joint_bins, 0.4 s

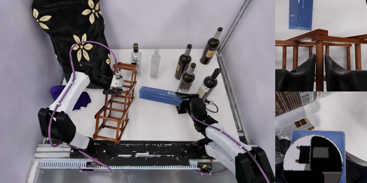R joints 20 52 13 9 8 102, 278 -187 116, 85 18 -49, -51 3 -86, 60. L joints -14 87 79 -70 53 87, 261 123 224, -7 -81 -59, -97 20 -16, 12. Camera -160 12 968, 49 3 -87, 1 -100 -3

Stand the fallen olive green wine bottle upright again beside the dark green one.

128 127 127 128 127 128 55 128 128 128 128 128 128 0
